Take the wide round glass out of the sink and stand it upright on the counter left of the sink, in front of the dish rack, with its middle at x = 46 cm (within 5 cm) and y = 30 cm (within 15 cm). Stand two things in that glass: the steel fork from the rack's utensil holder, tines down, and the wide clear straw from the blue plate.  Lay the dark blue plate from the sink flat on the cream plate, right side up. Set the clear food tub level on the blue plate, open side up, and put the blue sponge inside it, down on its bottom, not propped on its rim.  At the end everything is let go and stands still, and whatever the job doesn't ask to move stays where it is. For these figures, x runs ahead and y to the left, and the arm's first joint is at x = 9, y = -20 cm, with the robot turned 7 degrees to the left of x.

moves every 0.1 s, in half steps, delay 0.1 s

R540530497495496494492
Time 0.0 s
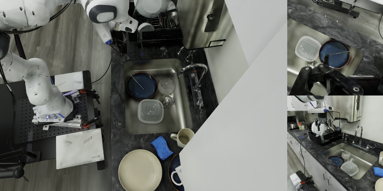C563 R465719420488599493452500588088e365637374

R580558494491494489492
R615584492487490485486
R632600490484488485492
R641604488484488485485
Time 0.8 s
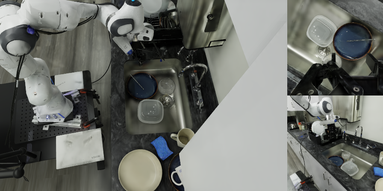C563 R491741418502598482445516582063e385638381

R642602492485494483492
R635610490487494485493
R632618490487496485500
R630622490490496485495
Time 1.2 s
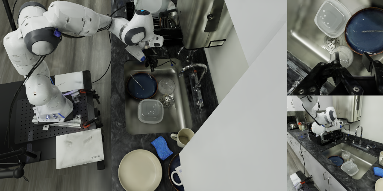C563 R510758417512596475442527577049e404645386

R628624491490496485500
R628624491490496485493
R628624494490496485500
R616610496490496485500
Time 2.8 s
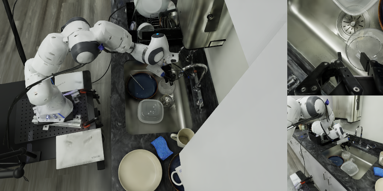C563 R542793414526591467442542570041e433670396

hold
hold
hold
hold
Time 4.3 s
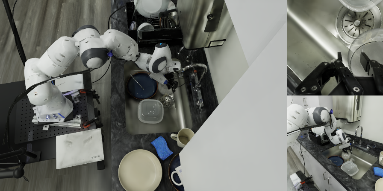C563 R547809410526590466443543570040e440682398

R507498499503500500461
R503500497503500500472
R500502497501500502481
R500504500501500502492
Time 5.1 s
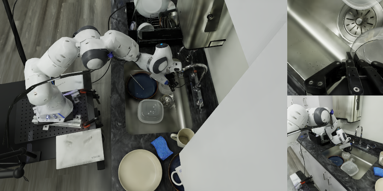C563 R549809410526591466443543571006e441683397

hold
hold
hold
R498474501
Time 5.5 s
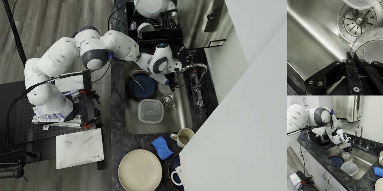C563 R549809410526591467443542570006e441683397

R498444501
R487412501500502500494
R473382497500506500494
R442358495498510501494
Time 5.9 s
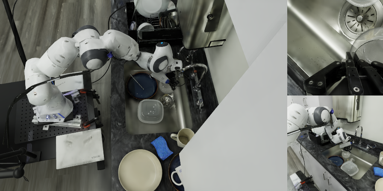C563 R550805411527591468442542570006e439680396

R413348491497514503494
R414384490498514504494
R400384489498516504494
R391382491500518503494
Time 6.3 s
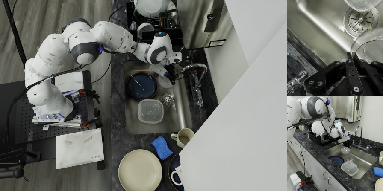C563 R546787412527590466444543571006e432669395

R380372494498522501494
R398398493498518501494
R393394496498520501494
R389418504500520503494
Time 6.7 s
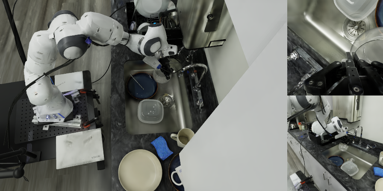C563 R536773412525590464448544573006e423658393

R383432515500522503494
R385446521500520503494
R383462528500520503494
R383474531500520503494
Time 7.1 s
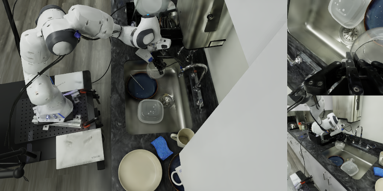C563 R524765416522590462452544576006e414652393

R383482533500520503494
R404484521500518503494
R405484522500518503494
R402482522500518503494
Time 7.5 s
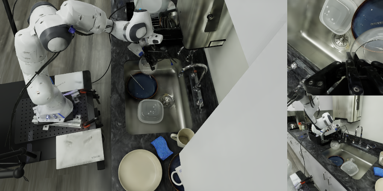C563 R513764422520590460455544578006e409649393

R393482530500520503494
R409482521498516501494
R406480524498518501494
R404482523498518501494
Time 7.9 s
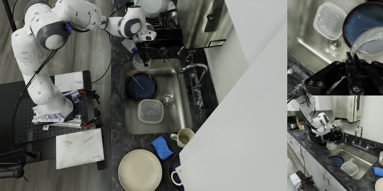C563 R502764429517590459458544580006e405647394

R395482529500520503494
R411482520498516501494
R408482519498518501494
R404482521498518501494
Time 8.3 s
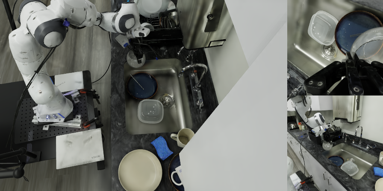C563 R492764435514590458462544581006e402646395

R396484527498520501494
R412482518498518501494
R411482520498518501494
R408482519498518501494
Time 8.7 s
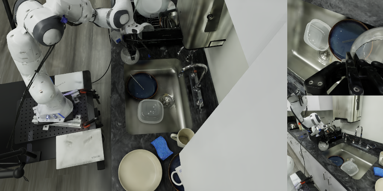C563 R482764442511590457465544583006e399645397

R399484525497520503494
R413484516498516501494
R418486524498516501494
R420488533498516501494
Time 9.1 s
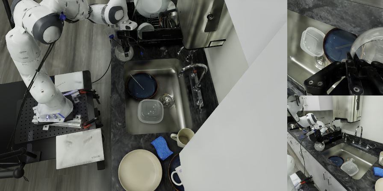C563 R473764447509589456468544584006e397645398

R420488539497516503494
R431492555497514503494
R446496569496514501494
R459504581496514501494
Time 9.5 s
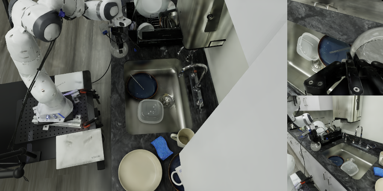C563 R462764456507590456471544585006e396645400

R472506559497512503494
R479510555497512503494
R484510549497510503494
R484508549497510503494
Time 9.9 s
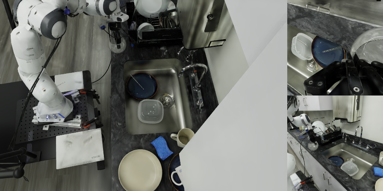C563 R459765465507590456471544585006e398647405

R481506546496510501494
R480504538496510501494
R484498524496510501494
R486502512496510501494
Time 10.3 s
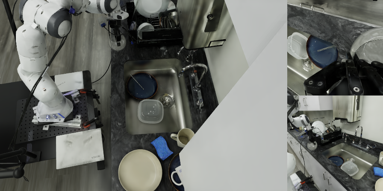C563 R458768473506590457472543586006e401651409

R489504502496510501495
R489508496496510501494
R488510495496508501494
R488510495496508501494
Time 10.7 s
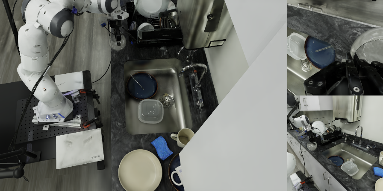C563 R458770474506590456472543586006e402652411

R489512496497508500494
R490506498497508500494
R492502499499508498494
R492502499499508498494
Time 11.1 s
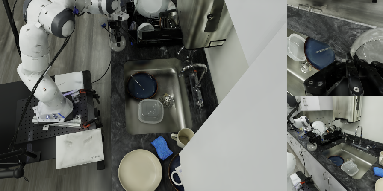C563 R458772474505590456472544585006e403653412

R492502499499508498494
R492502499499508498494
R492502499499508498494
R490502498497506500494
R492502497
R492502497
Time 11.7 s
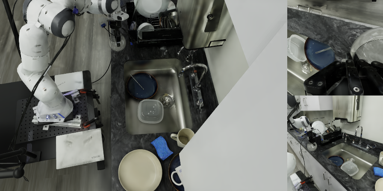C563 R458771474505589456474544586006e403653412

R495502497
R495502497
R496502495
R496502495
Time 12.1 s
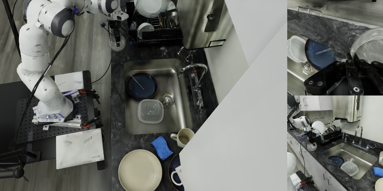C563 R457771475504589455475544586006e403653412

R499502496
R499502496
hold
hold
R500502497500500500529
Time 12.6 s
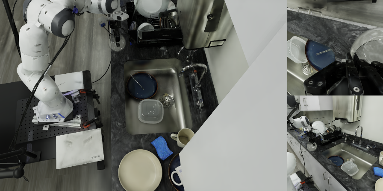C563 R457772474504589455475545586006e403653412

R500502497500500500529
R500502497500500500528
R502496499502500499518
R503490503502500499509
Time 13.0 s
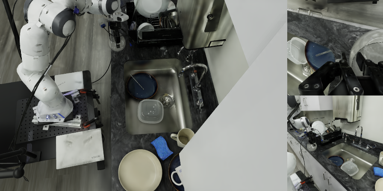C563 R456773474503589454475545585031e403654413

R503488503
R503488503
R503488503
R501490502
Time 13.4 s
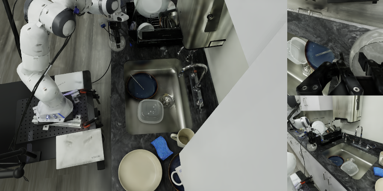C563 R457773474503589454475545586035e403654413

R500494500
hold
hold
R497468497
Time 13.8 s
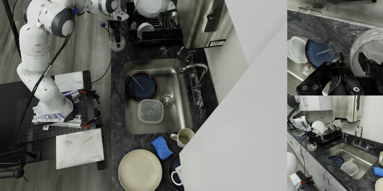C563 R457772474504589455475545586035e403653412

R497436497
R504412486503504500500
R511400477505510503500
R538422432515528508500
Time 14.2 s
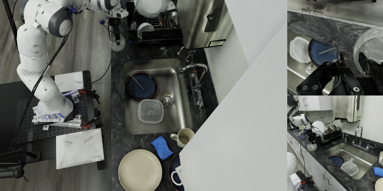C563 R457766474504589455477545586035e401652411

R565450389525546513500
R584484360531560518500
R591508349536564517500
R584552368537566515500
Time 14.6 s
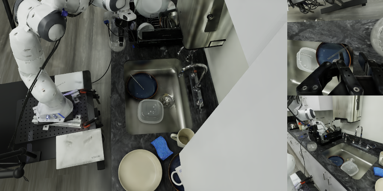C563 R466755460488593466498534594035e399646401

R574586390537564512500
R565620411535564512500
R563640421535564512500
R567652428533564514495
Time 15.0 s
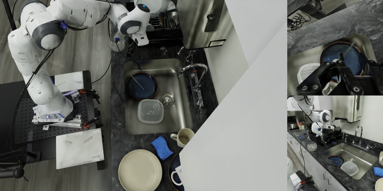C563 R478765442473596492530517594035e404646393

R573658428533566514495
R576662428532562512495
R574664430528556510500
R562648440522544507500
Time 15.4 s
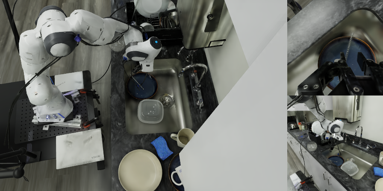C563 R487786431468593519560505580030e416653390

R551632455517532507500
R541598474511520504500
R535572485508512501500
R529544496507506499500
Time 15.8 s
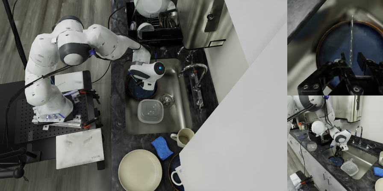C563 R492802423468590531573502568030e427661388

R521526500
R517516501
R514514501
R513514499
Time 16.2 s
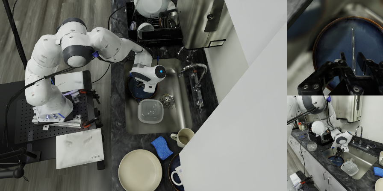C563 R494806423469589533575501566030e430664387

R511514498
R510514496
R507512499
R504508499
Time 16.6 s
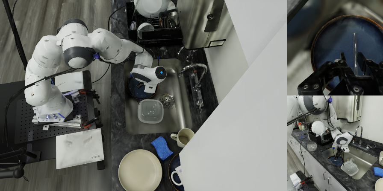C563 R495807423469589534575500566030e431664387

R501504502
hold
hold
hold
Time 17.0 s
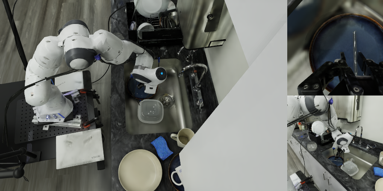C563 R496808423469589535575500566030e432665386

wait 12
R532514488491502492500
R564530476482502486500
R570550476478502484500
R563570487479500489500
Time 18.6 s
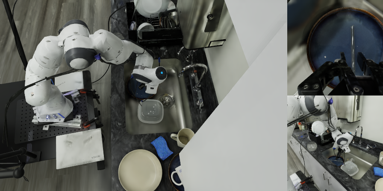C563 R499809421473590533575498566030e432666386

R540582500486500493500
R521586508490500498500
R511576506493502501500
R508566506
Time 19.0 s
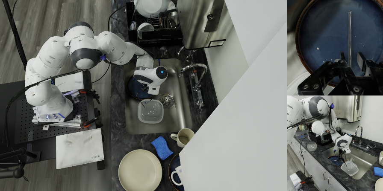C563 R504818420478594527575499566030e436671390

R512544505496502501471
R512528505497502500471
R512516505497502500473e510516505
R512516505497502500483
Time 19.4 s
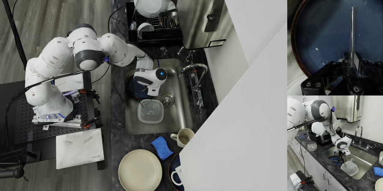C563 R504822420478594526575499566013e438674391

R510516505497502500492
R510516505498502501492
R510516505498502501492
R510516505
R508516506
R507516505
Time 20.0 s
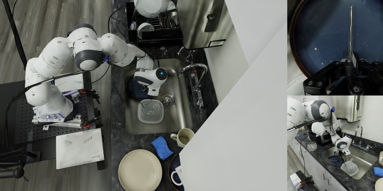C563 R505822420478594526575499566008e438674391

R504516502
R506488495
R508460491
R508430488499496498492
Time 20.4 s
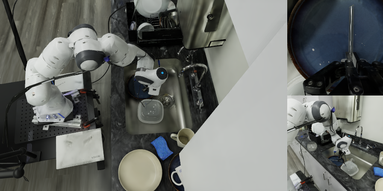C563 R506822421478594526576499565008e438675391

R504400489497494497492
R492358499495486491492
R481328509493480483492
R465308518490474477492
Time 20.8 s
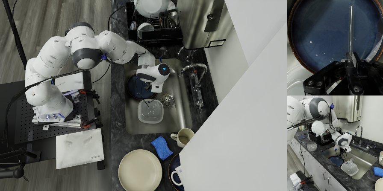C563 R511812421482596523573497568008e434670390

R452300521489472475492
R445302519488470474492
R442308516489470472492
R433326524488468471492
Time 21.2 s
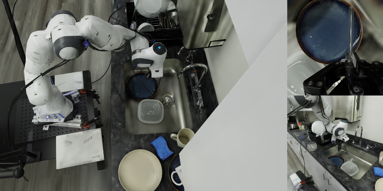C563 R512786427494598516561491579008e420656391

R424342535488468468492
R408368559488464465492
R397386577488462462492
R388400590487462461492
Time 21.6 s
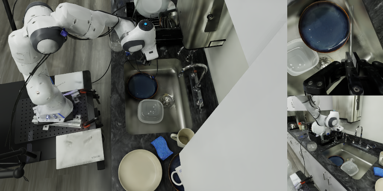C563 R507764436509599509544488589008e403645389

R386406595487460461492
R387408596488460460492
R392408592488460460492
R395410589487460458492
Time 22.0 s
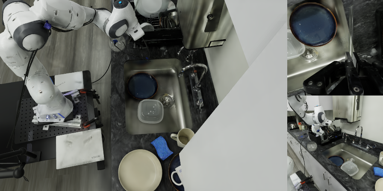C563 R494750455527596506522488597008e389640387

R399412588487462458492
R405434594486462459492
R410454598486460459492
R425482587488466465492
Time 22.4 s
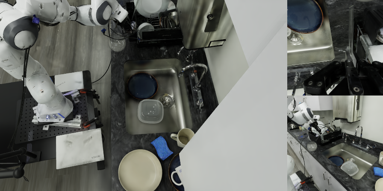C563 R481738474547588507499492600008e380638385

R438500575491470471492
R458508550493478480492
R474512534492484485492
R486508515495490491492
